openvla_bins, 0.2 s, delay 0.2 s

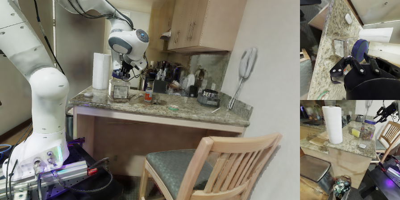R -172 -162 978, -41 37 84, -15 -93 34, 45. Camera 336, 15 -95 -28

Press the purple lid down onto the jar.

128 129 127 128 128 128 132
